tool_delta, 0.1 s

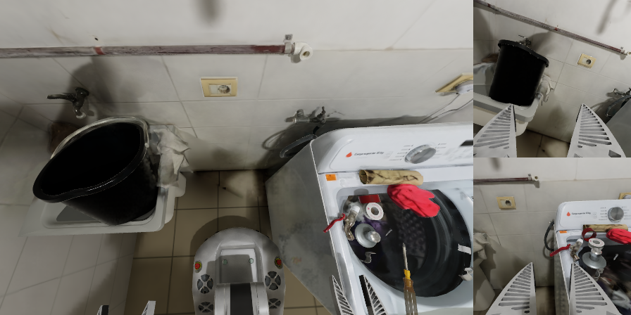R 286 486 -145, -2 41 91, 100 2 1, 68. L -243 470 -186, -6 36 93, 94 -29 17, 119. Camera 560, 1 93 36, 100 -1 0

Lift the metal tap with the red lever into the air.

R521516529494500502495
